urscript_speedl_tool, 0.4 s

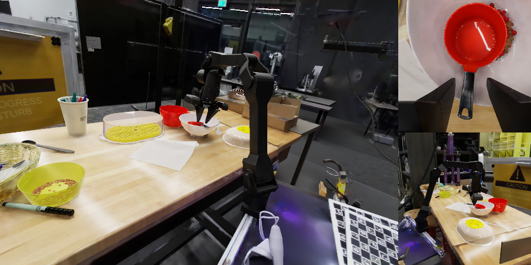R 49 248 763, -13 98 -12, 86 17 48, 37. Camera 337, 5 37 93, 99 -13 0

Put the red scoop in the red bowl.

speedl(in_tool([0.000, -0.013, 0.010, -0.04, -0.06, 0.20]), a=5)
rq_move(156)
